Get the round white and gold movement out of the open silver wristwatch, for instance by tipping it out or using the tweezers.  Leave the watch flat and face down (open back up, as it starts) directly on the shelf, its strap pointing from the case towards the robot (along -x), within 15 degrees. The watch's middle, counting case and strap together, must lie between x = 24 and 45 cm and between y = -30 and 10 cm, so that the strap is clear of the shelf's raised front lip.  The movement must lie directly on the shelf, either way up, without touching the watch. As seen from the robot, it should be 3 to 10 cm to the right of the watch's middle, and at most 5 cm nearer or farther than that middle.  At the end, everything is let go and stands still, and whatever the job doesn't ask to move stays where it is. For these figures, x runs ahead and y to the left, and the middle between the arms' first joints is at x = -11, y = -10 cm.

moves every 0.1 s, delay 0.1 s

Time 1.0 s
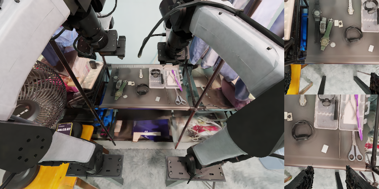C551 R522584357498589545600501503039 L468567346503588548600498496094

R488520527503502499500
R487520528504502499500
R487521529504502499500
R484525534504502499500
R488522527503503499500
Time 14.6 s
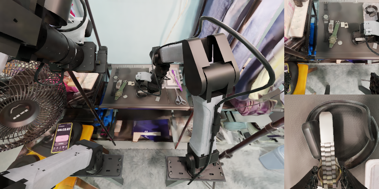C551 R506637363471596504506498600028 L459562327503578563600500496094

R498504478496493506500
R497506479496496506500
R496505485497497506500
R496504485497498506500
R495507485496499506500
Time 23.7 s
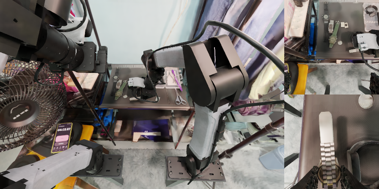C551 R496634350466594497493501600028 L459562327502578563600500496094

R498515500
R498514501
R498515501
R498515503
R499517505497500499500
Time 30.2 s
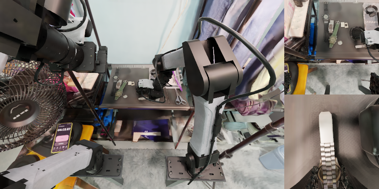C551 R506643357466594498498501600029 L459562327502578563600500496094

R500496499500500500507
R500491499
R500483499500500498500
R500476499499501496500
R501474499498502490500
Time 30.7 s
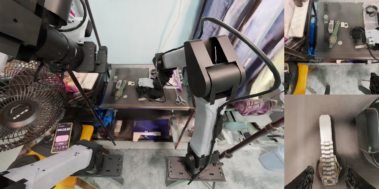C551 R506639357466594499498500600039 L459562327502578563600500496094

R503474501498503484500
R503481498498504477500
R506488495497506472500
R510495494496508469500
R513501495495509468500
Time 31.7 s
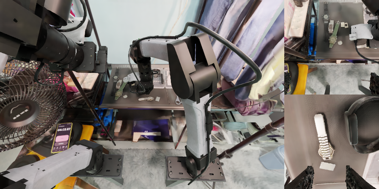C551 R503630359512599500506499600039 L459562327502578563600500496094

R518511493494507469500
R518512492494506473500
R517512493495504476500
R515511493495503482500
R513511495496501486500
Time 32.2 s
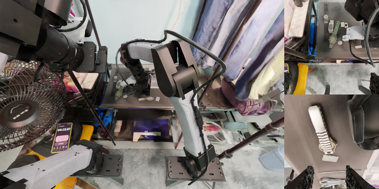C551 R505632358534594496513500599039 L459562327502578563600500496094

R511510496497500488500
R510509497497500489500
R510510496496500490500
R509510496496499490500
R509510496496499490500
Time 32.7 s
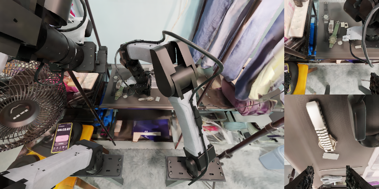C551 R506632358537593495514499599039 L459562327502578563600500496094

R508509496496499491500
R505504497498500494500
R503500499
R501497501
hold
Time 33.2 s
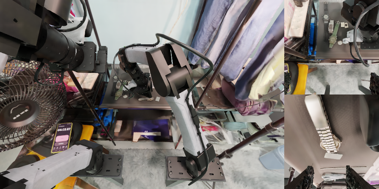C551 R508635357545589492514501599039 L459562327502578563600500496094

hold
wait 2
R500507499499500499500
R500513498499499497500
R500518498499499495500
R500519499499499495500
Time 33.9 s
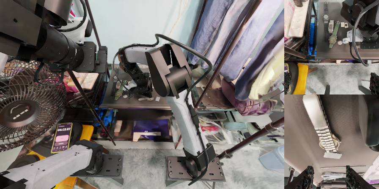C551 R508636357547588492514502599039 L459562327502578563600500496094

R501516500500500496500
R501513501
R500512502
R500512502
R500514502
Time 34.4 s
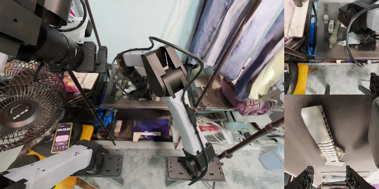C551 R508639356550586491513502599039 L459562327502578563600500496094

R500516501
R500516500
R500515500
R500512500
R500510500
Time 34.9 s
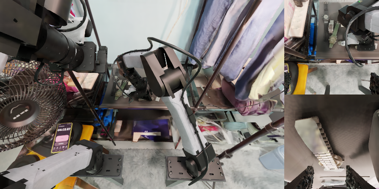C551 R508642357550586491514502599039 L459562327502578563600500496094

R500509500
R501509499
R500507500
R498506501
R497505501
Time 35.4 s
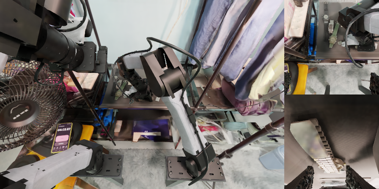C551 R509643356552585492513501599039 L459562327502578563600500496094

R497505501
R498504500
R498503499
R498502499
R499501498
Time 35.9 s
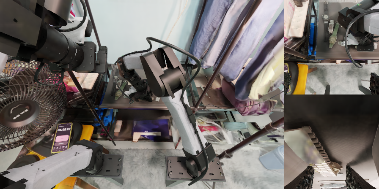C551 R509644357551586493513500599039 L459562327502578563600500496094

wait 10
R499500499499500500494
R499500499499500500494
R499500499499500499488
R499500499499500499488
R499500499499500500488
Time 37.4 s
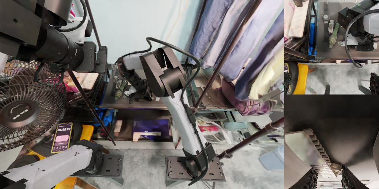C551 R508644357551586493513500599029 L459562327502578563600500496094

R499500499499500500488
R499499499499500500494
R499489499500500504494
R499479499500500508494
R497471499501501514504
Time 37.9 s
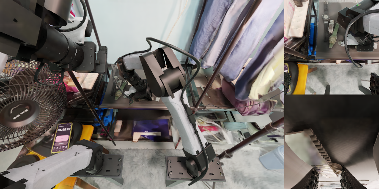C551 R508644357551586493513500599027 L459562327502578563600500496094

R495462499503502520500
R492456503506503525500
R493451510510505527500
R492452513512506528500
R491457512512506528500
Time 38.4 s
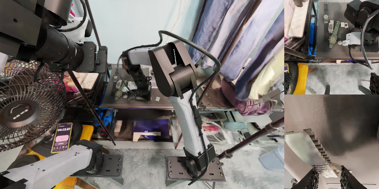C551 R505638354530595489515507599027 L459562327502578563600500496094

R489464511512505528500
R488467511513505529500
R487470513514506529500
R486470516516506530500
R484471519517507530500
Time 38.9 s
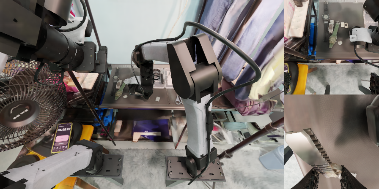C551 R501634352496599491520510597027 L459562327502578563600500496094

R483471520518507531500
R482470521518507531500
R482469522519507531500
R482468524520508531500
R481467525521508531500
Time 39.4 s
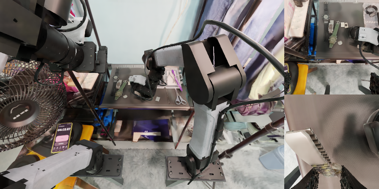C551 R498634351468595497524511596027 L459562327502578563600500496094

R481465526521509532500
R481463528522509532500
R482461529522510532500
R482459529523510532500
R483459530523509531500
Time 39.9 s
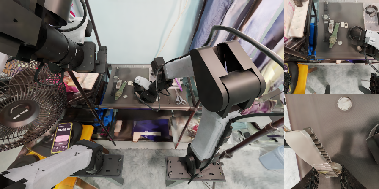C551 R493636350439579510530511595027 L459562327502578563600500496094

R485459530523508531500
R488460532524508529500
R490462531523507527500
R492465530522506525500
R494469528521505524500
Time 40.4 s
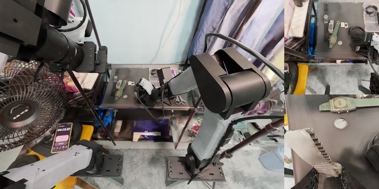C551 R490636352421557523534510593027 L459562327502578563600500496094

R497474525520505522500
R498473523519505521500
R498468524518504517500
R499468522518504516500
R500471520517504515500
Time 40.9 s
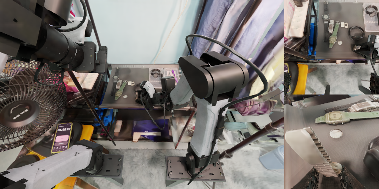C551 R488638353414541529536509593027 L459562327503578563600500496094

R502474518516504515500
R504478516515505515500
R505483514513506514500
R506487513512507513500
R507491512508507508500
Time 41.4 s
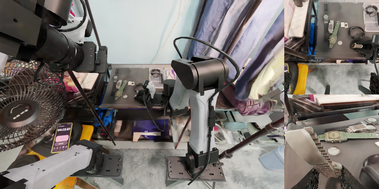C551 R487634355407518531532503595027 L459562327503578563600500496094

R508494511505508504500
R508497511502508501500
R508499510501508500500
R508499511500508499500
R509500511500508499500
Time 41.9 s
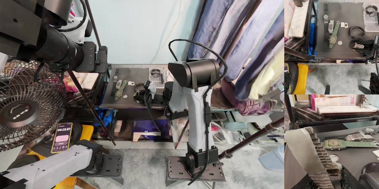C551 R486632355406513532532501595027 L459562327503578563600500496094

R509500511500508499500
R509500511500508499500
R508500510500507499500
R508494509498506495500
R507488509497504490500
R507482508496503486500
R505476507498500485500
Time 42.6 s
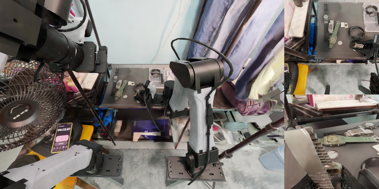C551 R487633355408522531533506594027 L459562327503578563600500496094

R503474508500498484500
R502476510500496484500
R501479510500494482500
R501481508499491481500
R500481506500488480500
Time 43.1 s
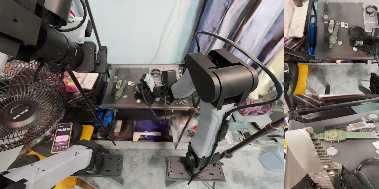C551 R487630357412542523528507596027 L459562327503578563600500496094

R499480503501486479500
R499481500502484478500
R499483499501483478500
R500489499501482478500
R502496498500481478500
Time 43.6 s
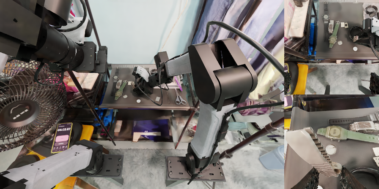C551 R485625361422563506509502600027 L459562327503578563600500496094

R503498497500480479500
R503495498502479479500
R502492499504479480500
R503490500505479480500
R503490500505479480500
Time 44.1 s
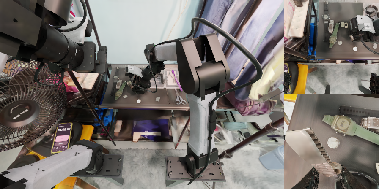C551 R483628362439578490487502599027 L459562327503578563600500496094

R504490501506479480500
R505491501506480481500
R506490501507480481500
R506490503508480481500
R506489504509480481500
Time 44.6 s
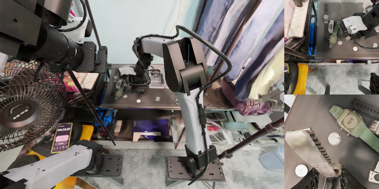C551 R481629364463591482459501591027 L459562327503578563600500496094

R506489504511480481500
R507489504511480481500
R507488506512480482500
R507488508513480483500
R507488509514480483500
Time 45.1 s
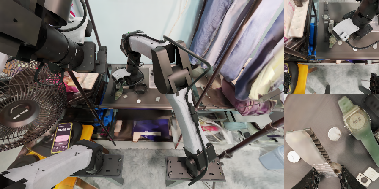C551 R480629365484598486439501579027 L459562327503578563600500496094

R507487510515480483500
R505486512517480484500
R505486513518480485500
R504486515519480487500
R504487518521480488500
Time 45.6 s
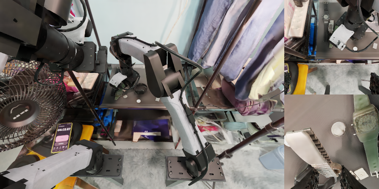C551 R479631366505600499419505559027 L459562327503578563600500496094

R503487520523481490500
R500482523526483492500
R497475525526487496500
R495470527526491500500
R494469527523494502500
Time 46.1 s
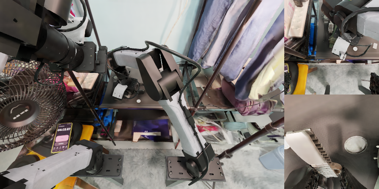C551 R481641365517598513410510541027 L459562327503578563600500496094

R496470524521496502500
R495470523518497502500
R496470519516498503500
R495470519515499503500
R497472517514500503500
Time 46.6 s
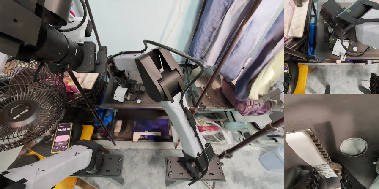C551 R480643367518596522408508538027 L459562327503578563600500496094

R497472516513500503500
R498472514512500503500
R498471514511500503500
R498471514510501503500
R498471513510501503500
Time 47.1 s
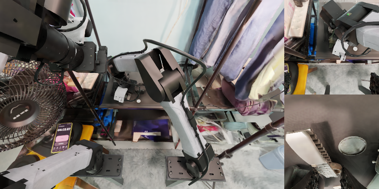C551 R480643368517595525407507537027 L459562327503578563600500496094

R498471513509501503500
R499472512509501502500
R499474510507501502500
R499481507505501502500
R499491504503500501500
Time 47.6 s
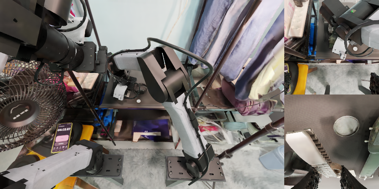C551 R480638371516594531407503538027 L459562327503578563600500496094

R499498503
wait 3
R497501500
R495502499501499500500
R495505499
R495509498501498500500
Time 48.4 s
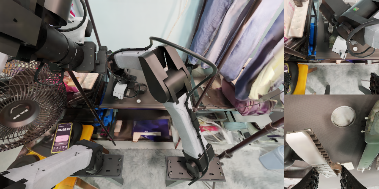C551 R480636372515593533408501538027 L459562327503578563600500496094

R496513497501498499500
R498517495
R501518494
R502518494
R505517495499500498500
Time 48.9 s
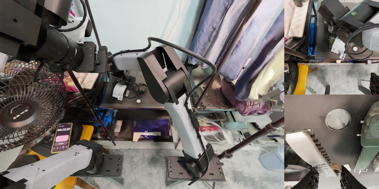C551 R478638372514592536407500537027 L459562327503578563600500496094

R508515495
R510514495
R511511496499501498500
R508509497
R506508497
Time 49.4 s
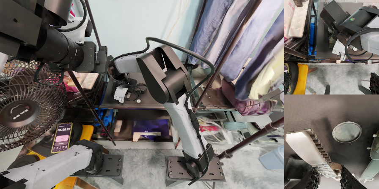C551 R480641371515592535407501537027 L459562327503578563600500496094

R505508497
R505509497
R505507497
R505506497
R505506497
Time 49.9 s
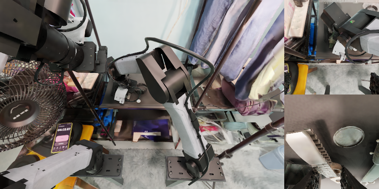C551 R480642371515592536407501537027 L459562327503578563600500496094

R505506496
R505506496
R506506496
R505505497
R503503498
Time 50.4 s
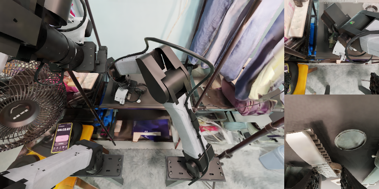C551 R480643371515592536407501537027 L459562327503578563600500496094

R502501499
R502501499
R502501499
R502501499
R502501499
R502501499
R502501499
R502501499
R502501499
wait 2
R501501499499500500514
R501501499499500500511
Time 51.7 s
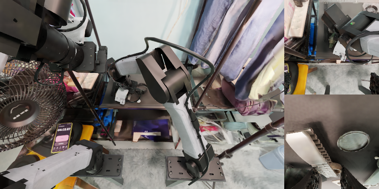C551 R481644371516592536407501538029 L459562327503578563600500496094

R500501499499500500507
hold
R497500499
R497500499
R497496499
R497493499
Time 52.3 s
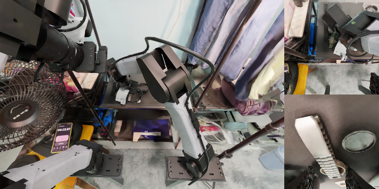C551 R482644370516592535408502538038 L459562327503578563600500496094

R497488500
R496482501
R495472501499501502500
R494463503498502504500
R494453502492505507500
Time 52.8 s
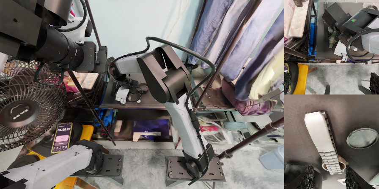C551 R482640370518593533408504538038 L459562327503578563600500496094

R496448499486508510500
R499448496481510511500
R503458488476512511500
R504489480476509505500
R505516475478506500500
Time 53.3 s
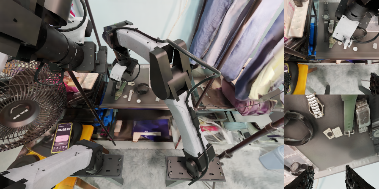C551 R479613376505596528411492544038 L459562327503578563600500496094

R503528475482504498500
R499524484487504499500
R496519490492503500500
R495518493493503500500
R495515496495503501500
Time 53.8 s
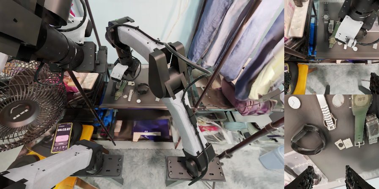C551 R482616371508599513412501547038 L459562327503578563600500496094

R496509498497502501500
R497502500
R498497501
R499497502
R500497502
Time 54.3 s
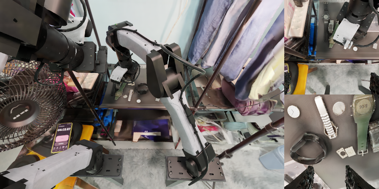C551 R481619370507599509413502549038 L459562327503578563600500496094

R500498501
hold
hold
hold
hold
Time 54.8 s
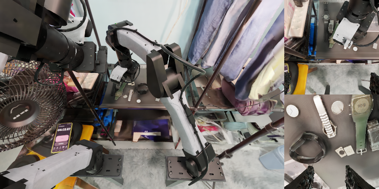C551 R481619370507599510413501549038 L459562327503578563600500496094

hold
hold
hold
hold
hold
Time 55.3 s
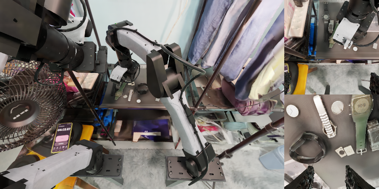C551 R481619370507599510413501549038 L459562327503578563600500496094

hold
hold
hold
hold
hold
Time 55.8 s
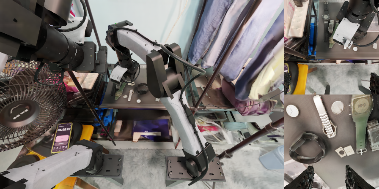C551 R481619370507599510413501549038 L459562327503578563600500496094

done
